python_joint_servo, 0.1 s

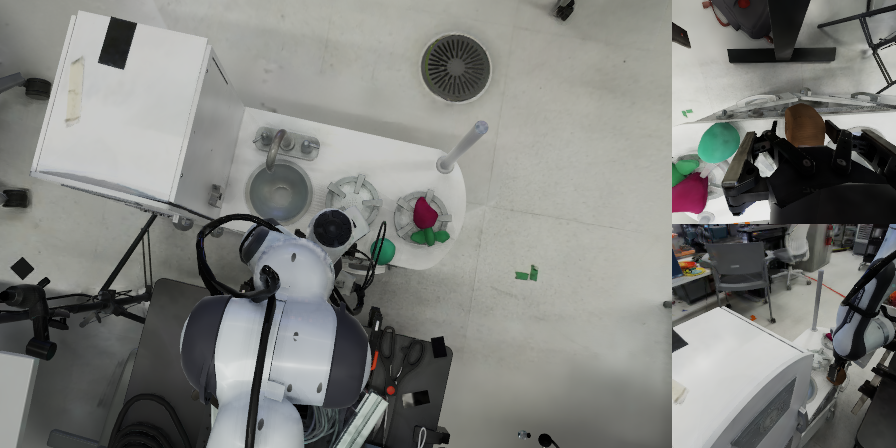R joints 6 68 0 -111 25 174 -21, 472 34 36, -8 5 -100, -4 100 5, 81. Camera 434 -4 1351, 8 2 -100, 28 -96 0
arm.servo_j([0.102, 1.188, 0.005, -1.934, 0.430, 3.038, -0.359])
arm.gripper.move(0.081)

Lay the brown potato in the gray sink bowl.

arm.servo_j([0.098, 1.205, 0.012, -1.915, 0.432, 3.045, -0.362])
arm.gripper.move(0.041)
